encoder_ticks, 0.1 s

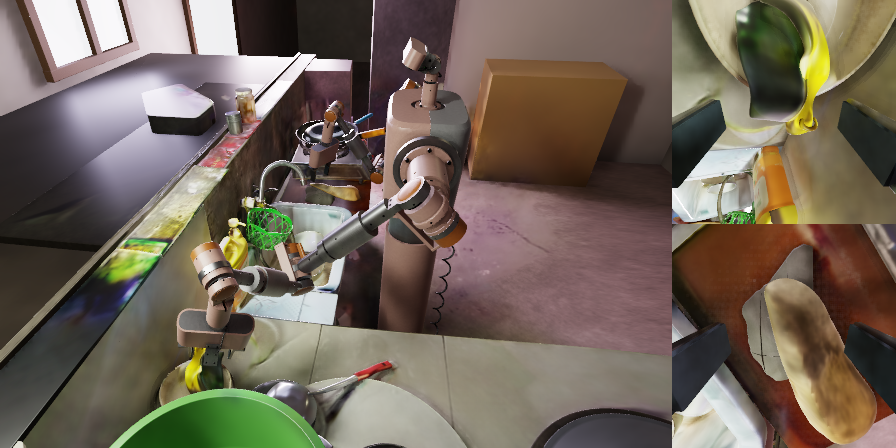R joints 120 -78 -82 -114 3 132 22, 390 -435 232, 20 -12 -97, -54 -84 0, 77. L joints -135 -93 47 -107 11 132 -61, 457 574 302, 34 -23 -91, 92 28 27, 78. Camera 92 1125 1059, 12 -82 -56, -99 -14 0
3410,1164,1119,751,2078,3555,2301,77,508,995,2585,827,2175,3554,1351,78

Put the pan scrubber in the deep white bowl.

3410,1164,1119,751,2078,3555,2301,78,521,996,2595,838,2161,3543,1329,77
